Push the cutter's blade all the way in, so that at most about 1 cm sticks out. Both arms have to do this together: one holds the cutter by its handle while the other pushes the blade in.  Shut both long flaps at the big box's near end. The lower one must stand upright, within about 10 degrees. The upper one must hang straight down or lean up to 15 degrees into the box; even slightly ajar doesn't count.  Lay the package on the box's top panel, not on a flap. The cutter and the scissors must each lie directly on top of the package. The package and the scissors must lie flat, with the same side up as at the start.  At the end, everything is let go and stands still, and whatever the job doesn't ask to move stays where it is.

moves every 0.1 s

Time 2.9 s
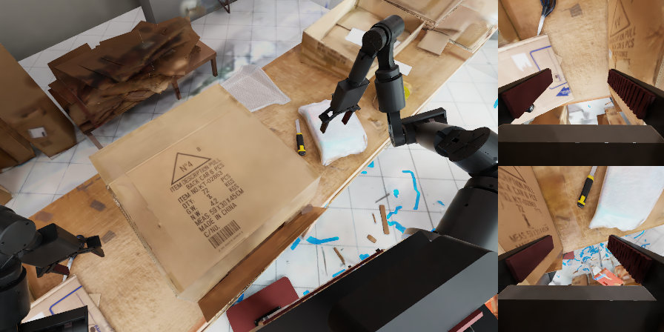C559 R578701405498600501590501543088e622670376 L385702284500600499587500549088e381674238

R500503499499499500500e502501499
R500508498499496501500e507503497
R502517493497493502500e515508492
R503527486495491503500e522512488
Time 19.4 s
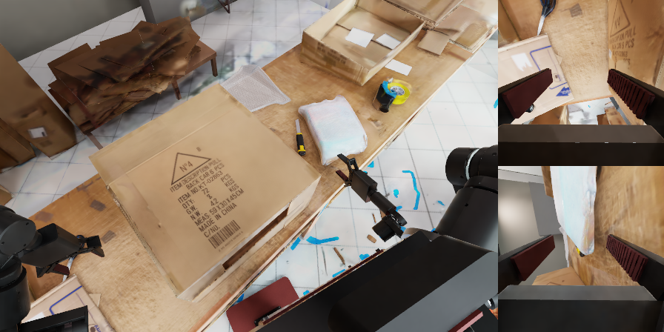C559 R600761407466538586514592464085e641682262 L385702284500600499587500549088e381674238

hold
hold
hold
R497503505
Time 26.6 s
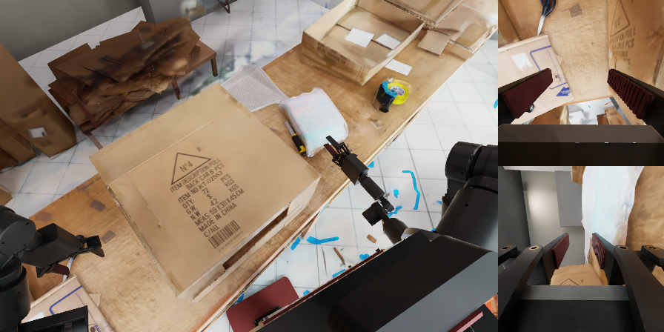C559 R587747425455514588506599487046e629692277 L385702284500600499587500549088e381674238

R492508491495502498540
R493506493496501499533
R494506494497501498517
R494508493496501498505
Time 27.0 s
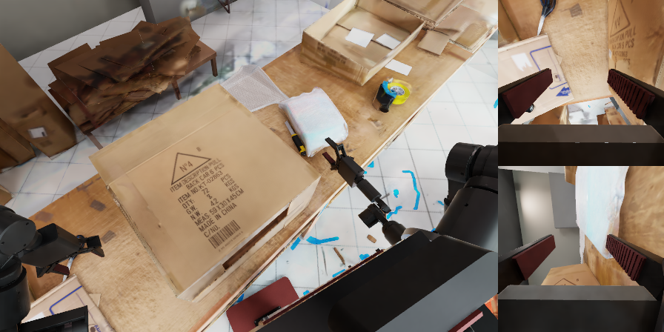C559 R585750422457520588509598482084e631690273 L385702284500600499587500549088e381674238

R494508493495501498500
R495508494496502498500
R495507495497501498500
R495506495497501499500
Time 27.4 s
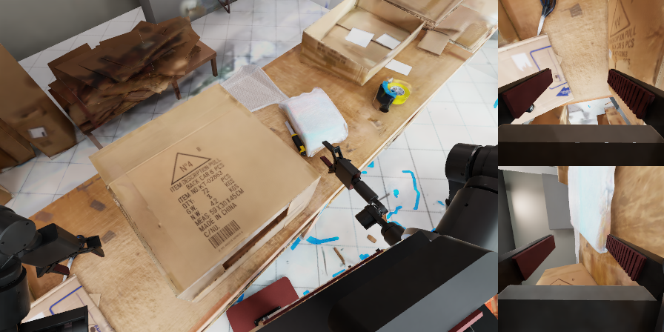C559 R583754420460526588511596476084e632689272 L385702284500600499587500549088e381674238

R497504496498501499500
R497505498497501500500
R498506499497501499500
R499505499
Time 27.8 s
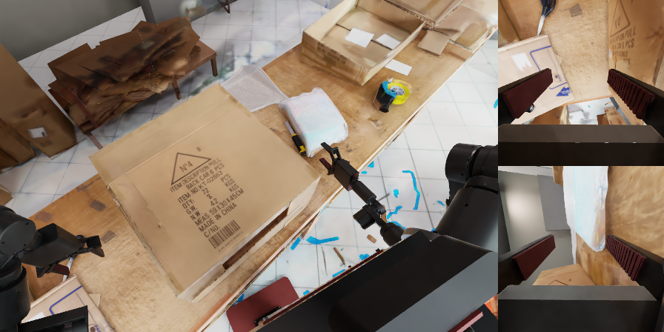C559 R582756419462530587512595473084e633689271 L385702284500600499587500549088e381674238

R499505499498501499500
R498505499
R498504499498501500500
R499504499
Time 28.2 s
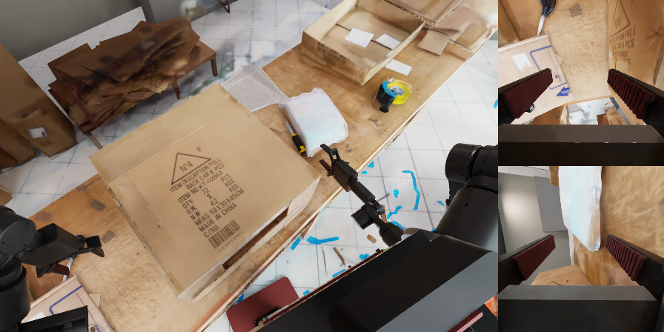C559 R582758418463533587513594470084e633689271 L385702284500600499587500549088e381674238

R499503499499501499500
R499503499
R499503500499501500500
R500503500
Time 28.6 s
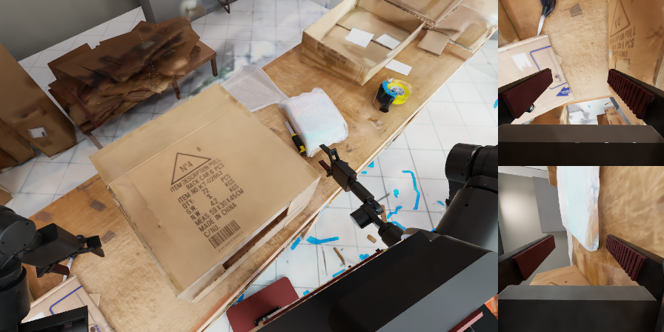C559 R582759418464534587514594469084e632689271 L385702284500600499587500549088e381674238

R499502499499501500500
R499502499
R499502499499501499500
R499503499
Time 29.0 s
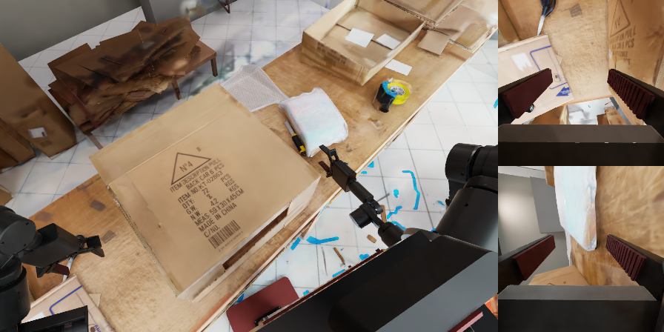C559 R581760418465536586514593467084e632689271 L385702284500600499587500549088e381674238

R499502500
R499503500499501499500
R499503499
R499502499
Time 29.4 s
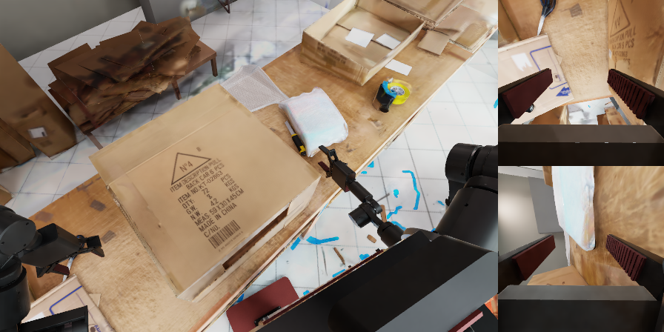C559 R581761418465537586515593466084e632689271 L385702284500600499587500549088e381674238

R499502499
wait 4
R498502505500500500500
R496505510
R495505513
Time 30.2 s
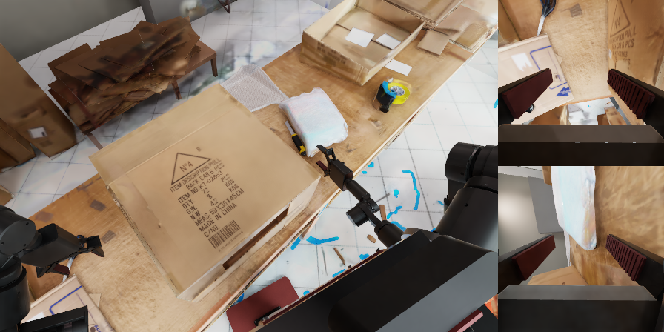C559 R579762420465537586514593465084e631690273 L385702284500600499587500549088e381674238

R496503509
R496503509
R496505511e487505509
R495505513e485506510
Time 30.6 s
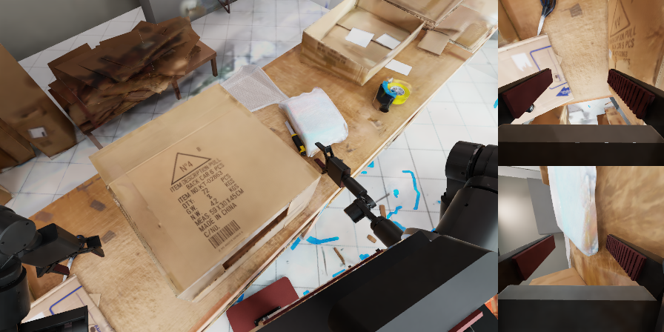C559 R578764425465537586513593465084e628692277 L385702284500600499587500549088e381674238

R497504510
R496503509
R496504511
R496504512
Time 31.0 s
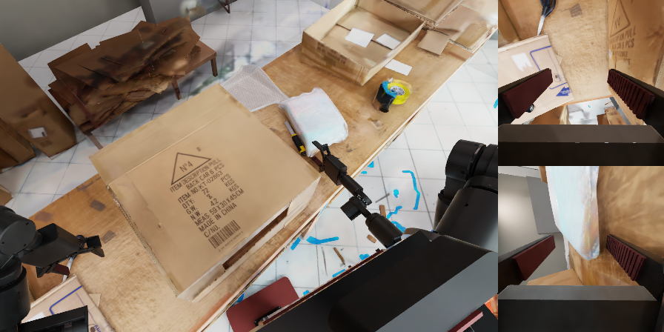C559 R576766428465538586514593465084e625694281 L385702284500600499587500549088e381674238

R496503510
R496502508e490503506
R497501508e491502506
R498501508
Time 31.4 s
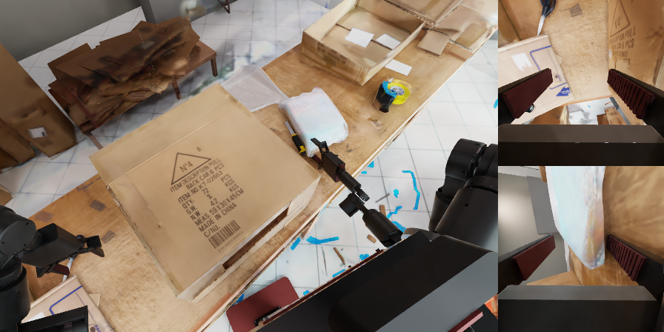C559 R575767432465537586514593465084e623695284 L385702284500600499587500549088e381674238

R497500507
R497500506
R498501506
R498501506
